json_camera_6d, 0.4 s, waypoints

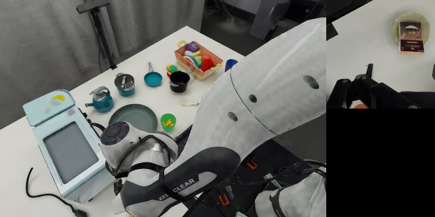R -76 301 613, 9 73 68, -96 24 -13, 88. Camera 798, 0 -57 -82
{"arm": {"position": [-0.076, 0.301, 0.613], "rotation": [0.260, 0.642, -0.721, -0.962, 0.241, -0.131], "gripper": 0.088}}

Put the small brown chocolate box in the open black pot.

{"arm": {"position": [-0.098, 0.325, 0.613], "rotation": [0.230, 0.620, -0.750, -0.971, 0.202, -0.131], "gripper": 0.088}}
